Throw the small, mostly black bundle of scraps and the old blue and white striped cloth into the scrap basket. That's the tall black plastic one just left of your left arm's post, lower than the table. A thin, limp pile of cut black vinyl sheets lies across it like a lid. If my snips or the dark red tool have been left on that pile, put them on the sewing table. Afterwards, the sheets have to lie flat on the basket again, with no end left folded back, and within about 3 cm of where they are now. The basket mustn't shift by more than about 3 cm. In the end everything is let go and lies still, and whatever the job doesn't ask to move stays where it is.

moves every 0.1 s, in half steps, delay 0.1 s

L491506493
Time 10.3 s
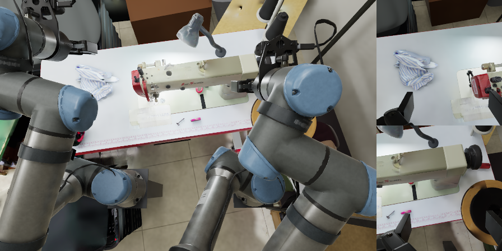C573 R542645325501588548600499501088 L415645352499588547600499502088

L482514484498498500500
L456532461494494499500
L440544445492492499500
L412562421488488499500
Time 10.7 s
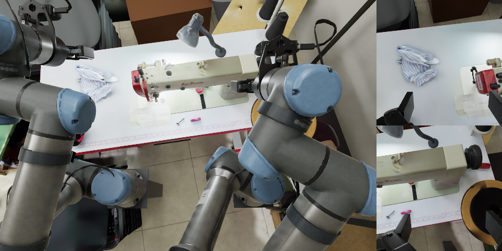C573 R542645325501588548600499501088 L410649348499589545600499505088

L400570410486488498500
L389578401484486498500
L391580401486486498500
L391580399486486498500
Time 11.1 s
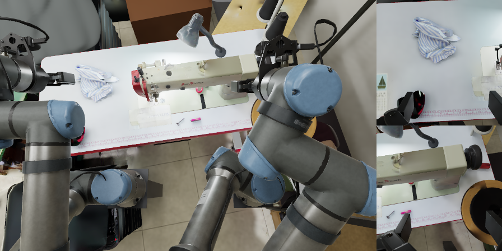C573 R542645325501588548600499501088 L392662332496593536599499513088

L391580399486486498500
L393582397484486496500
L399588396484486496500
L410590389484486498500
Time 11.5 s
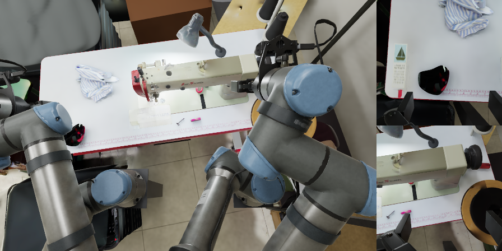C573 R542645325501588548600499501088 L372677313495596527598499522088

L419592386486488498500
L431596379492492499500
L440598376
L454602372
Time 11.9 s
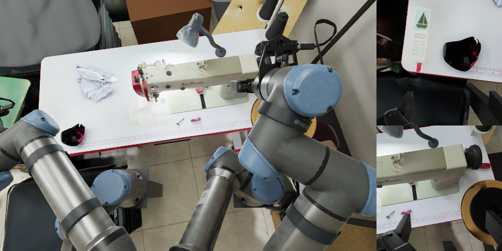C573 R542645325501588548600499501088 L357693292494598520596500528088

L463602371498498500500
L477602368
L485602367
L500600365
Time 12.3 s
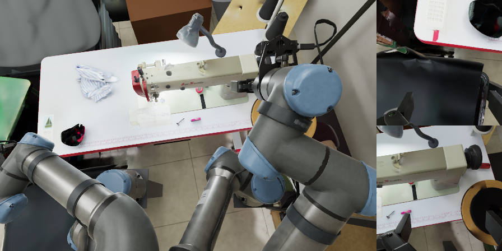C573 R542645325501588548600499501088 L351712268493598520596501529088

L508600364500498498500
L522596364
L532596365
L548594367
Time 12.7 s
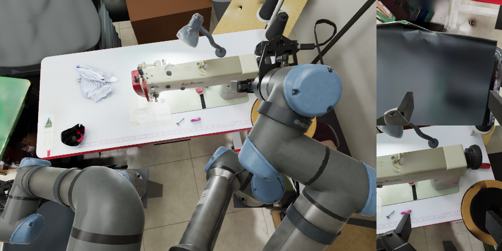C573 R542645325501588548600499501088 L353729243494598520595500530088

L555592370500498500500
L567594377
L574596384
L582606399502508516500
